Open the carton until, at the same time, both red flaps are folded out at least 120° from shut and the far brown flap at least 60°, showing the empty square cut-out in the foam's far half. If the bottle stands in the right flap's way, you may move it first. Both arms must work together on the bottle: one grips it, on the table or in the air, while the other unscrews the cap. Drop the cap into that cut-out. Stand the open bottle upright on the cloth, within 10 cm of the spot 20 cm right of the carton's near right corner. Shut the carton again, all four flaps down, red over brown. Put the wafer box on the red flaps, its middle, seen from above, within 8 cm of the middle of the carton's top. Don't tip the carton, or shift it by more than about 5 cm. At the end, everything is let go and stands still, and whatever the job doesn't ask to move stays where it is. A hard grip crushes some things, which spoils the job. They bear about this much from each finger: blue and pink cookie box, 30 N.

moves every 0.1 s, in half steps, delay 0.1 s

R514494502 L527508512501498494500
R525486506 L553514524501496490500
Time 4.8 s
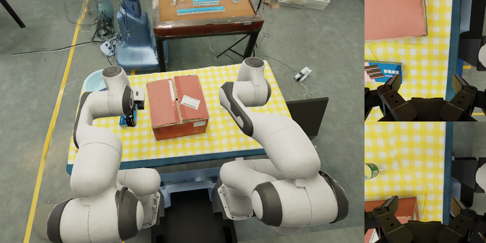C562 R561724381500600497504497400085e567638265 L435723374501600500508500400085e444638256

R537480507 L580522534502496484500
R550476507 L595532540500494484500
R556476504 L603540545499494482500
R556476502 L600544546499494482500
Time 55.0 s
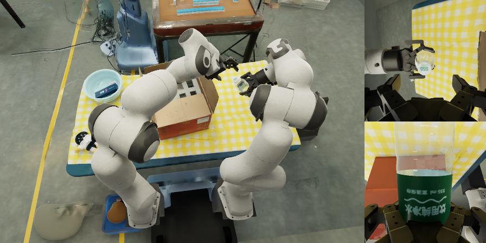C562 R572734422424564488515499401045e576637334 L554697419564576509424564494085e454633312

L499500504
L494498501
L494496499
L496496497
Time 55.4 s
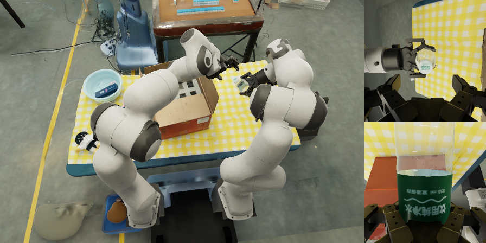C562 R572734422424564488515499401045e576637334 L554698420564576510424564494085e455634312

L499498496
L499498494
L499498494
R496498497 L497498493
R496498497 L497498495
R496498497 L497498495
L497498495
L497498495
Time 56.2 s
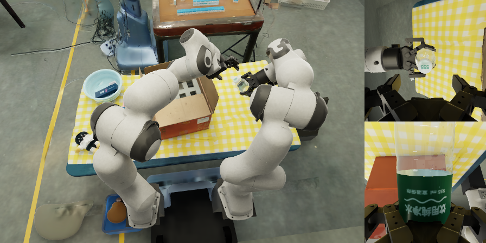C562 R573733422424564489515500401045e576637334 L554697420564576510424564494085e455634312

R496502497 L497498495
L497498495
L497498495
L497500495
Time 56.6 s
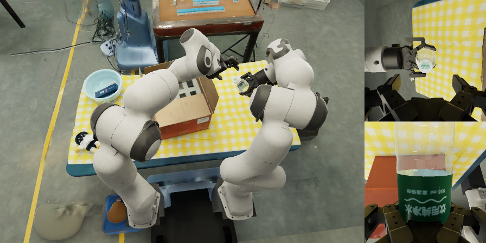C562 R572733422424564488515500401045e576637333 L554697420564576510424565494085e455634312

L497500495
L497502495
L497502495
L497504495
L496502497
L496502497
hold
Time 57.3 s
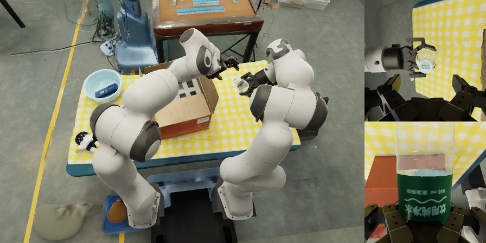C562 R572733422424564488515500401045e576637333 L554697419564576510424564494085e455633312

hold
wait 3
L518520503
L538540505
L555558508
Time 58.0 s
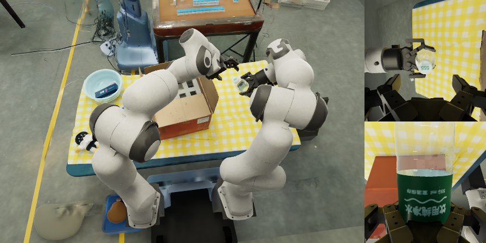C562 R572734422424564489515500401045e576637333 L554698418564577509424564493085e455634312

L573570514
L566560521504498501494
L551544523504498501494
L537522525504498499489
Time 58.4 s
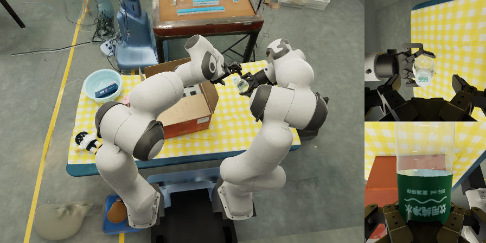C562 R572734422424564489515500401045e576637333 L560706417563577508423563493079e458635314

L527506526505498497494
L524498528505498497489
L524500528505498497494
L523504523504500499489
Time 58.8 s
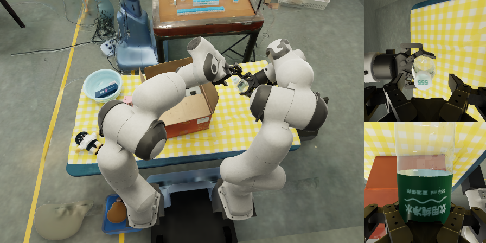C562 R572734422424564489515500401045e576637333 L561706418563577508423564492070e459635315

L520510517504500501494
L515510510502500500489
L508506503502500500494
L502500498500502500489
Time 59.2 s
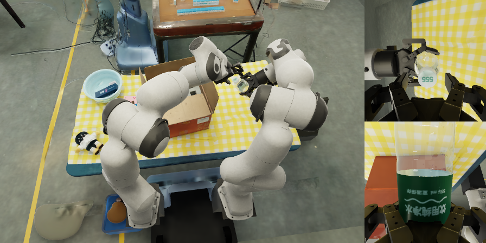C562 R572734422424564489515500401045e576637333 L564708420563577510424564493058e461636317

L496496497500502500494
L495494495500500500489
L495496495500500500494
L495498495498500500460
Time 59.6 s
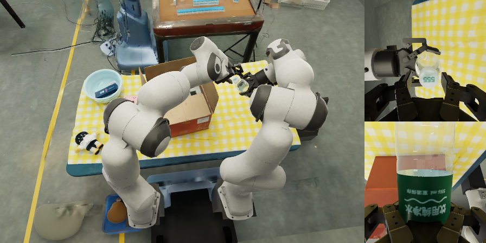C562 R572734422424564489515500401045e576637333 L564708421564577510424564494047e462637318

L495498495498500500460
L495498495498500500460
R494500499 L499494494500500500470
R496500499 L499494494500500500470
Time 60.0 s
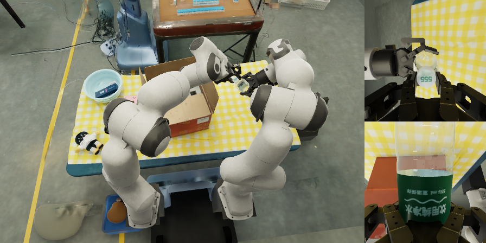C562 R573734422424564489514500401045e576637333 L564708421563577510424564493030e462637318

R496500499 L499494494500500500470
R496500499 L499494494
R496500499 L499494494
R496500499 L499494494
R496500499 L499496494
R496500499 L499496494476472497490
L499496494452442493490
